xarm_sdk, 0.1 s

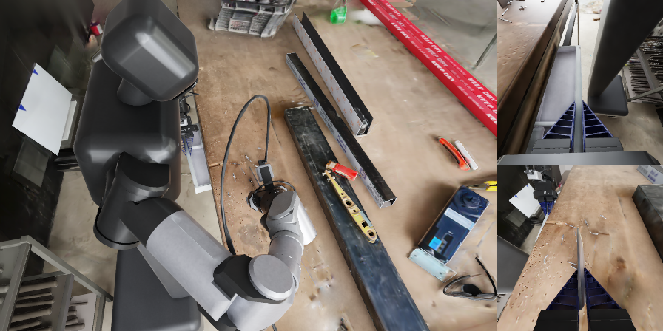R 286 -17 38, -14 78 -61, 99 16 -2, 11. L 58 274 -68, 10 -79 -60, -99 -12 0, 14. Camera 151 -557 871, 11 61 -79, 98 -18 0
right.set_servo_cartesian([286.5, -16.8, 37.6, -178.4, -52.7, 98.0])
right.set_gripper_position(89)
left.set_servo_cartesian([57.8, 274.4, -68.3, 179.7, -52.9, -82.7])
left.set_gripper_position(113)

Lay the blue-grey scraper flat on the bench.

right.set_servo_cartesian([285.4, -9.6, 45.0, -179.9, -44.9, 99.7])
right.set_gripper_position(81)
left.set_servo_cartesian([57.7, 274.6, -68.2, 179.7, -53.0, -82.8])
left.set_gripper_position(0)
